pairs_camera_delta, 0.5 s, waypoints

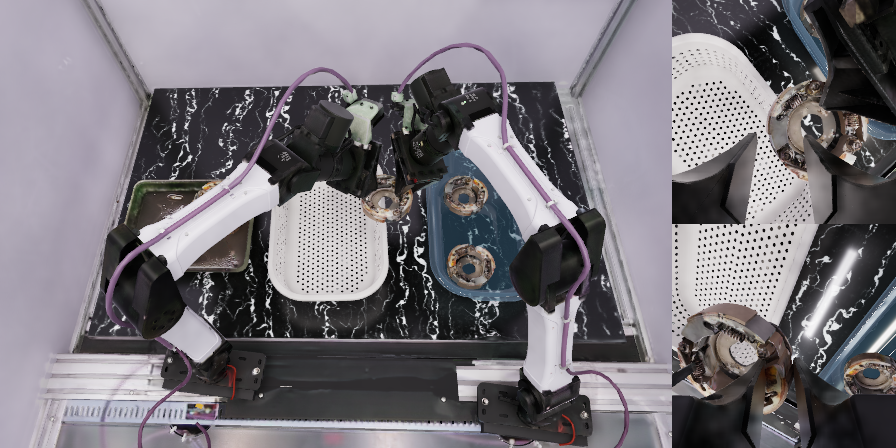R 131 -71 916, -36 26 90, 90 -17 41, 23. L 54 -84 888, 60 -14 79, 76 42 -50, 41. Camera 973, -4 -48 -88

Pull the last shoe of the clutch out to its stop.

R: grip=-23 | L: position x=+8 y=-1 z=+16 rotation rx=+0.0 ry=+0.2 rz=+0.4 grip=+1
